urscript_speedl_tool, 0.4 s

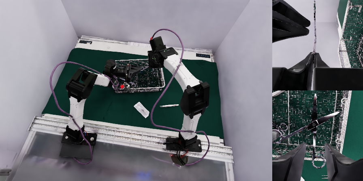R 109 747 583, -8 82 57, 99 1 13, 33. L 24 775 581, 100 1 -7, -1 100 0, 3. Camera 932, 0 88 48, 100 0 0

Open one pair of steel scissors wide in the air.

speedl(in_tool([-0.018, -0.001, 0.025, 0.00, 0.00, 0.00]), a=5) # right
rq_move(161) # right
speedl(in_tool([0.001, 0.000, 0.001, 0.00, 0.00, 0.00]), a=5) # left
rq_move(255) # left
